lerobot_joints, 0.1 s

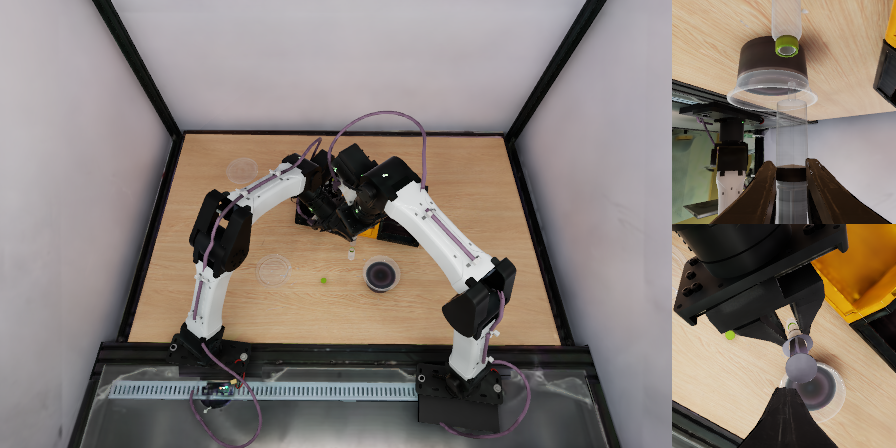R joints 45 109 115 -82 0 6, 287 -23 231, 19 17 -97, 63 -78 -1, 0. L joints -27 123 100 -64 51 -93, 310 -12 130, -34 -70 -63, 89 -45 2, 15. Camera -133 -22 968, 49 5 -87, 11 -99 0
{"right_j1.pos": 45.0, "right_j2.pos": 108.7, "right_j3.pos": 115.2, "right_j4.pos": -81.9, "right_j5.pos": 0.5, "right_j6.pos": 5.5, "right_grip.pos": 0, "left_j1.pos": -27.4, "left_j2.pos": 123.4, "left_j3.pos": 100.2, "left_j4.pos": -64.0, "left_j5.pos": 51.3, "left_j6.pos": -92.8, "left_grip.pos": 16}

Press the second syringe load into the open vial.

{"right_j1.pos": 43.9, "right_j2.pos": 110.9, "right_j3.pos": 117.6, "right_j4.pos": -81.8, "right_j5.pos": -0.1, "right_j6.pos": 4.0, "right_grip.pos": 0, "left_j1.pos": -27.4, "left_j2.pos": 123.9, "left_j3.pos": 98.1, "left_j4.pos": -61.8, "left_j5.pos": 51.2, "left_j6.pos": -92.9, "left_grip.pos": 0}
